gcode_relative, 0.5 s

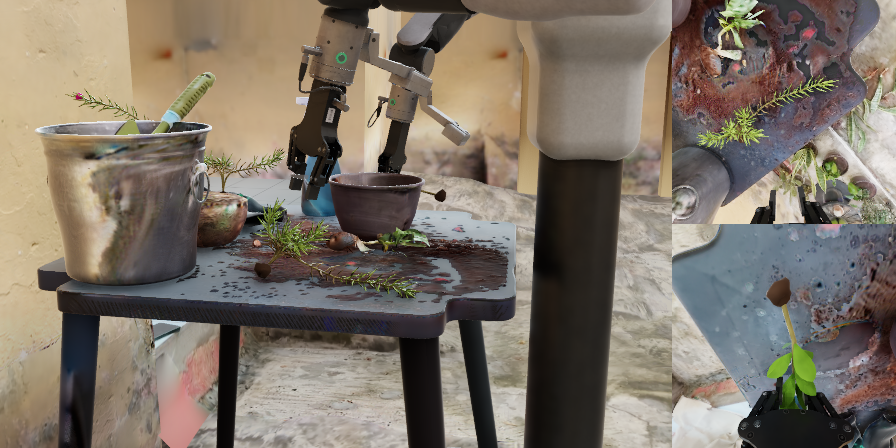R 312 -303 64, 20 -1 -98, 39 92 7, 23. L 393 288 160, 25 -6 -97, -62 75 -21, 28. Camera 244 1334 323, 10 -97 -20, -99 -10 0

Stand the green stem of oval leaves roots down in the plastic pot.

T1 G91 G1 X27.1 Y19.0 Z56.3 A2.8 B-14.2 C12.5 S20.4
T2 G91 G1 X0.0 Y0.0 Z0.0 A0.0 B0.0 C0.0 S27.4
